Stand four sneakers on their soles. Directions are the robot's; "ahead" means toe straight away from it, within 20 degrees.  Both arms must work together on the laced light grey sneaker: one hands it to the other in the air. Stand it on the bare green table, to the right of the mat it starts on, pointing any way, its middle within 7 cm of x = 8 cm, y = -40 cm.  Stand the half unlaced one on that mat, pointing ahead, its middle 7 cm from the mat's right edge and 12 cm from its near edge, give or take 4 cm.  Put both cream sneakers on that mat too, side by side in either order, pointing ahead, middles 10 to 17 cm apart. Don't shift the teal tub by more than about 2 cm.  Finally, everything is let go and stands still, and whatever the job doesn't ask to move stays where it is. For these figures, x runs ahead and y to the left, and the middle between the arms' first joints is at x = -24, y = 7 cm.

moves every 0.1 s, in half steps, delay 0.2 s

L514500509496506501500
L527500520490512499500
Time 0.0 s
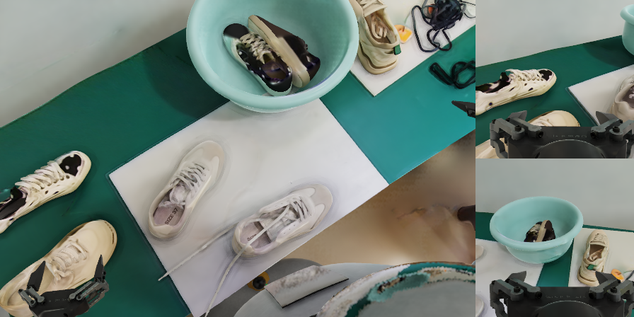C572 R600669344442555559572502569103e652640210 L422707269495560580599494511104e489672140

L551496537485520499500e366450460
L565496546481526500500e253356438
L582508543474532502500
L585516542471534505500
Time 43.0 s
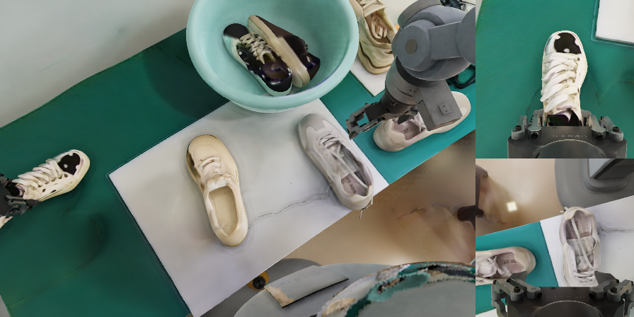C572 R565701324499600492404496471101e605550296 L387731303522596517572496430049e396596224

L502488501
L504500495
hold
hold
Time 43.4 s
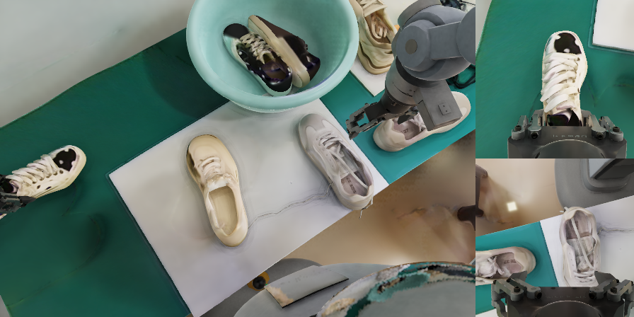C572 R565701324499600492404496471101e605550296 L388726304522596518572496430049e397593221

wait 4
L524498498500488500490
L549496494500476500490
L593492488501466498490
L617490485501456498490
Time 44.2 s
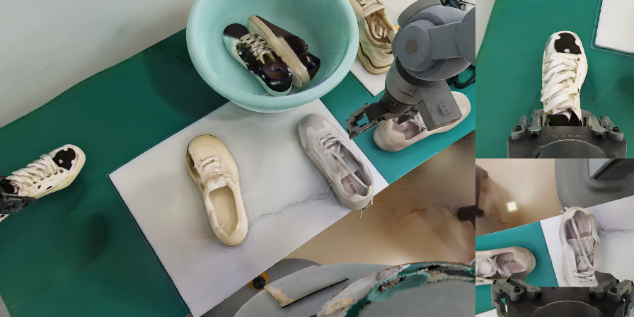C572 R565701324499600492404496471101e605550296 L389725303520596519577497436049e396593218

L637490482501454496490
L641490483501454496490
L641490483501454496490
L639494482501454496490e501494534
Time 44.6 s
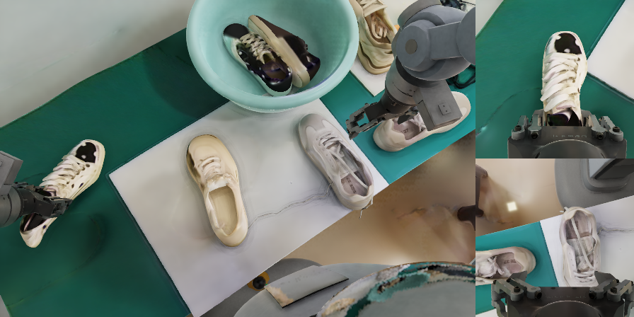C572 R565701324499600492404496471101e605550296 L412724299510596526596498473049e395594208

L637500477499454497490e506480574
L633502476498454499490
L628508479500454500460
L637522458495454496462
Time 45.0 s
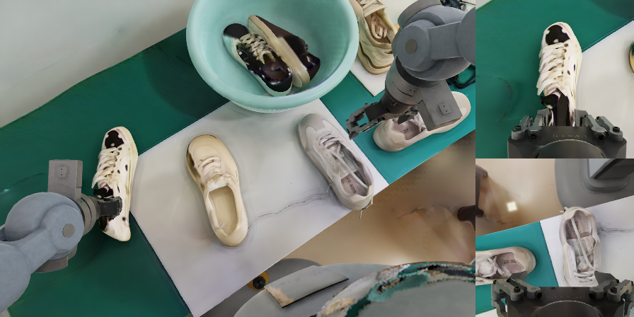C572 R565701324499600492404496471101e605550296 L434722297501595531600497507040e396595215

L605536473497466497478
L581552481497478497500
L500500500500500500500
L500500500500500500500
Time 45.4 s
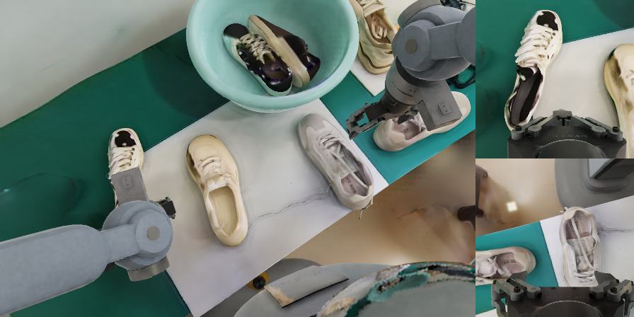C572 R565701324499600492404496471101e605550296 L458728291492596528592496539000e400599239

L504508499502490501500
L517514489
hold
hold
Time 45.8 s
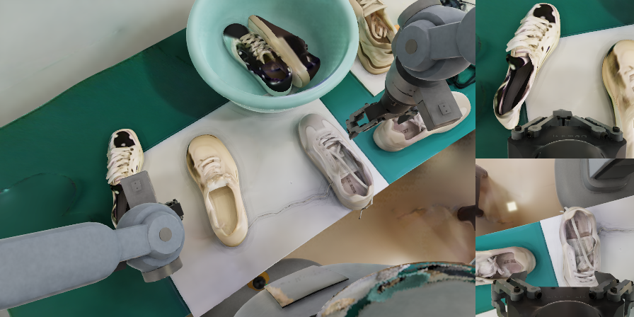C572 R565701324499600492404496471101e605550296 L458728292492595529592496539000e401601243

hold
L496476499
L494450500
L482428509500504500540
L473422510500508500540
L445452517502516501540e474492396
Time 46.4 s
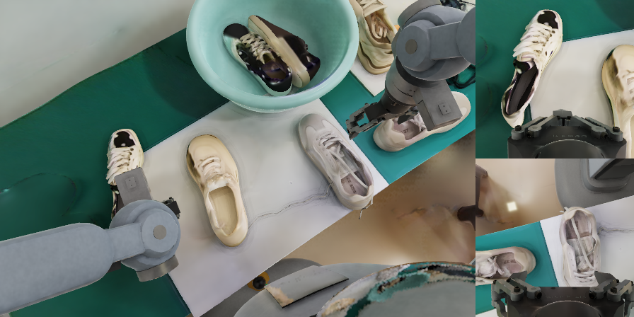C572 R565701324499600492404496471101e605550296 L456721291492596528592496539004e400598237

L424486518501526498540e473516387
L417508514498522499540
L420510517499518502540
L455506508500510500534
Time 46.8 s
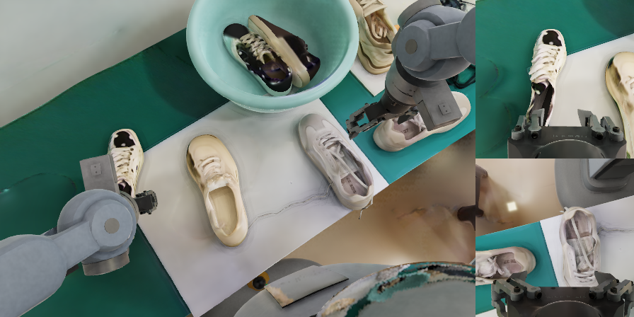C572 R565701324499600492404496471101e605550296 L445714294497596529597496524060e395596218

L480502502500500500521
L498502499498500499510
hold
hold
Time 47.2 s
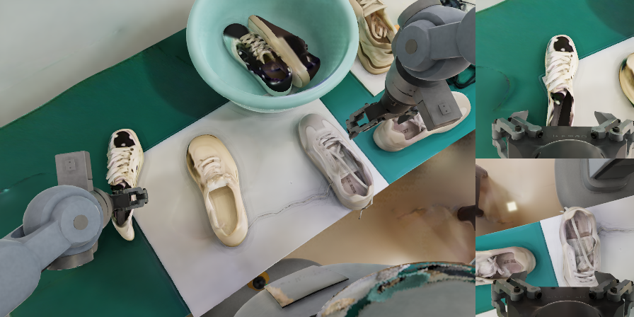C572 R565701324499600492404496471101e605550296 L438715296499596529598496518102e394598211

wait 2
L498518512
L496538524
L493552532
L493558533
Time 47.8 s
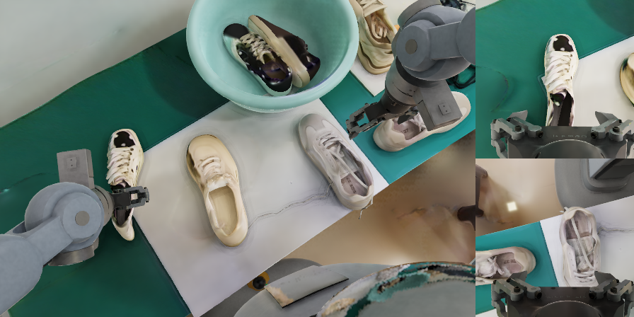C572 R565701324499600492404496471101e605550296 L437718298499596528598496517102e395598216

L493556527
L493554521
L494546517
L495542513
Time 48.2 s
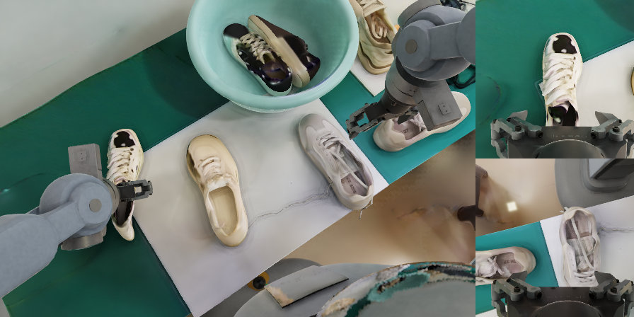C572 R565701324499600492404496471101e605550296 L437729303499596528598496517102e395600225

L499522510
L499506504
L501498504
hold
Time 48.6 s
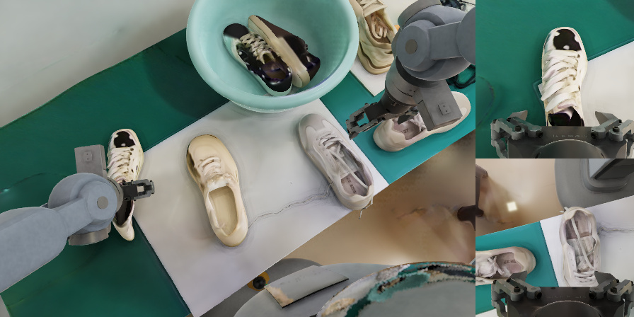C572 R565701324499600492404496471101e605550296 L436735305499596528598496517102e396603231

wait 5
L500500500500502500460
L500500500500502500460
L498500499500500500460
L498500499500500500460
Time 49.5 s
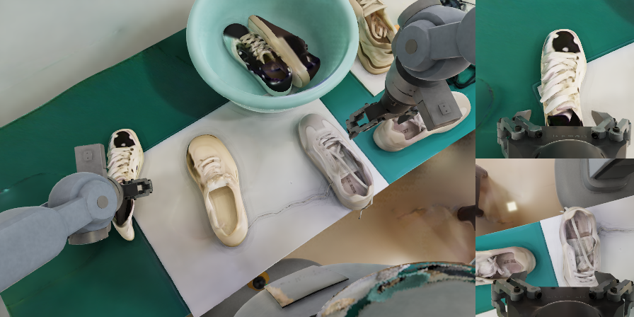C572 R565701324499600492404496471101e605550296 L436735306499596528598496517082e396603231

L498500499500500500460
L498500499500500500460
L498500499500500500460
L498500499500500500460
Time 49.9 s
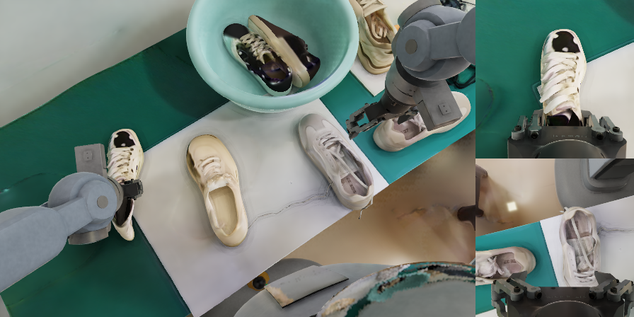C572 R565701324499600492404496471101e605550296 L436735306499596528598496517050e396603231

L498484499
L500466500
L503450503
L507442504
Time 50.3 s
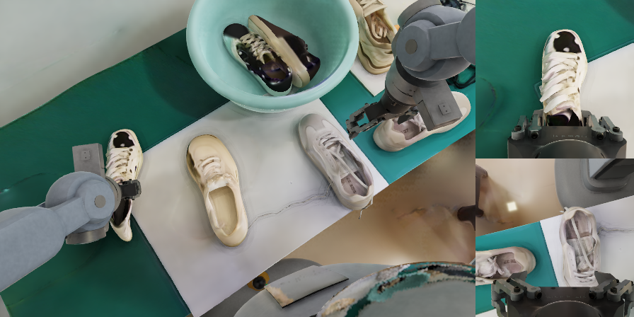C572 R565701324499600492404496471101e605550296 L435732305499596528598496518049e396602229

L508460507
L508484507
L508496503
L505496504
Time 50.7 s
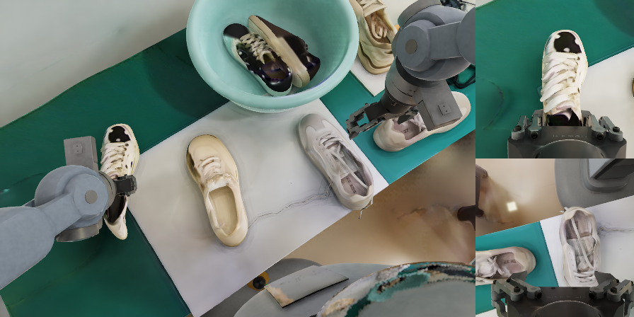C572 R565701324499600492404496471101e605550296 L435726305499596528598496517049e396599225

L505496504
L505496504
L505496504
L504498501
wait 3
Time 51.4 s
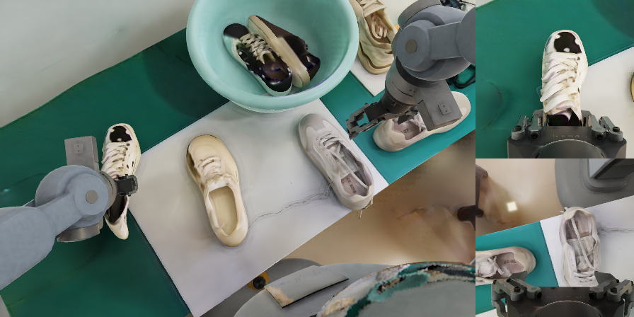C572 R565701324499600492404496471101e605550296 L436725305499596528598496517049e396599226

hold
L524494487502492501490
L548490472502486501490
L590496447498480499490
L609500434498474499490
L602526436497482497490
L578552446497486497490
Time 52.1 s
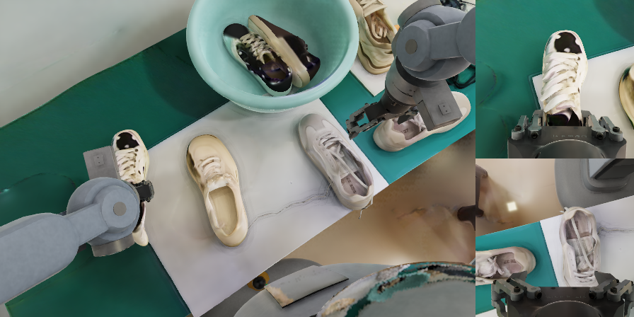C572 R565701324499600492404496471101e605550296 L447723299493595529595497532049e397600231

L537560466496490499490
L516554484
L497532497499498502525
L495514496497500501525
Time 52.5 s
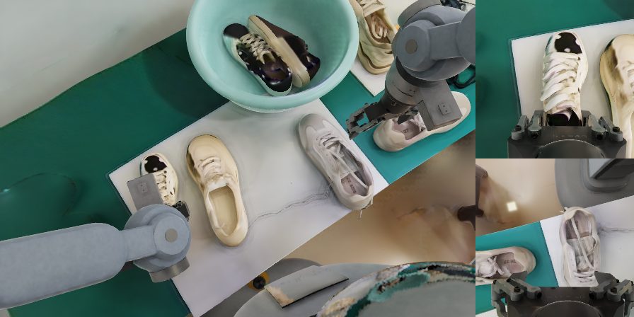C572 R565701324499600492404496471101e605550296 L461733291493596528591495540048e401608245

L495506496497500501521
L495504496499498502506
L497504497
L498504493
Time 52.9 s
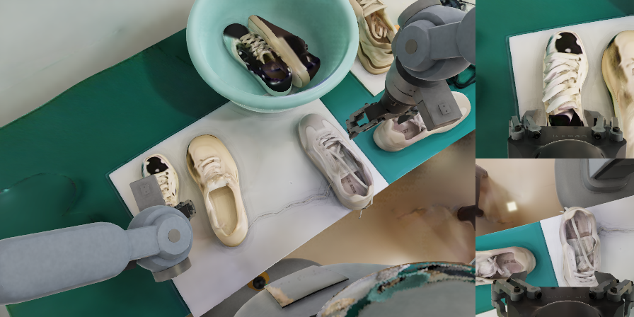C572 R565701324499600492404496471101e605550296 L460734292492596528591496541072e401609246

L498504495e496506492
L498504495
hold
hold
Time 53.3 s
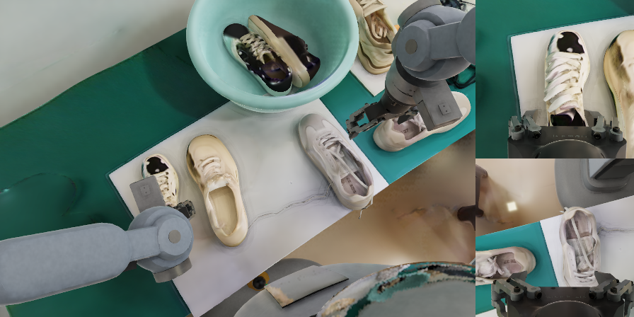C572 R565701324499600492404496471101e605550296 L460735291492596528591496541072e401610246

hold
L501476496
L504452493
L505416487499504497500
L500396481497506497500
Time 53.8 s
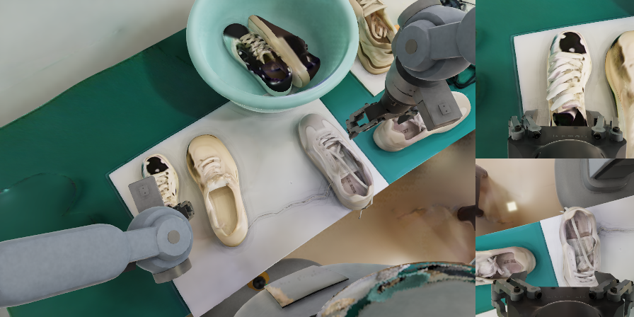C572 R565701324499600492404496471101e605550296 L460732290491596527591497542072e400608243

L479392480495512496500
L460398476491518495500e472472355
L451420481492516497500e480494368
L459440490492514497500
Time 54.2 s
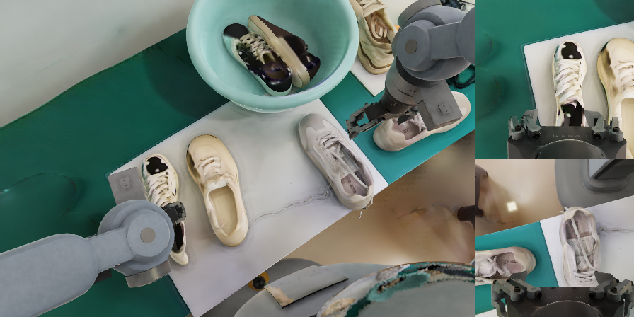C572 R565701324499600492404496471101e605550296 L455710284496598521594497534072e396599225

L479468495496508499500
L489488507
hold
hold
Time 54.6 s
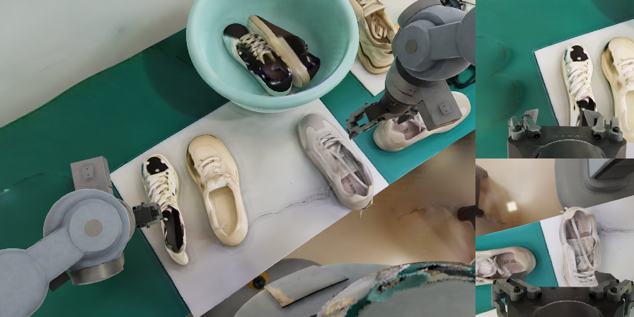C572 R565701324499600492404496471101e605550296 L450702283498598519596496528072e394598209

hold
hold
hold
hold
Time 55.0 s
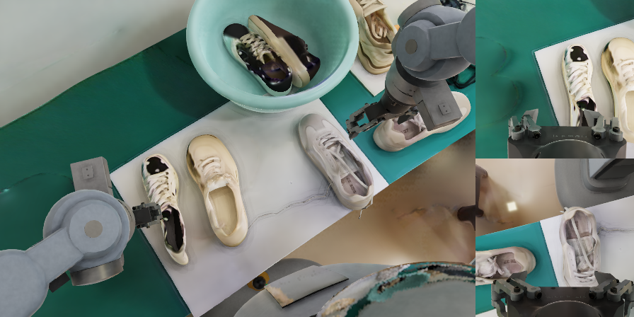C572 R565701324499600492404496471101e605550296 L450702283498598519596496528072e394598209

hold
hold
hold
hold
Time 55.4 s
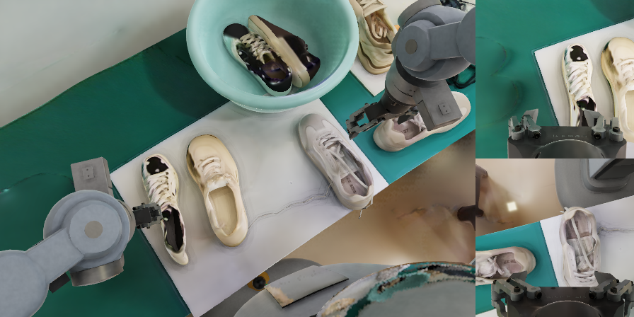C572 R565701324499600492404496471101e605550296 L450702283498598519596496528072e394598209

hold
hold
hold
hold
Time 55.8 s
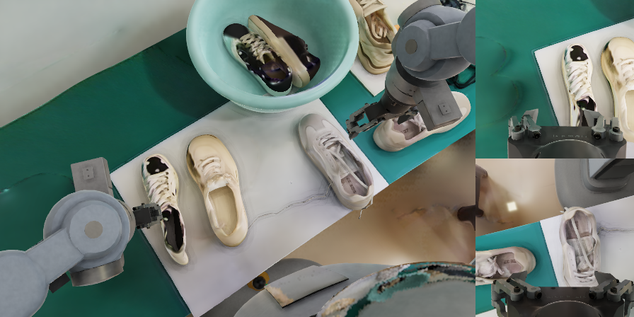C572 R565701324499600492404496471101e605550296 L450702283498598519596496528072e394598209

done
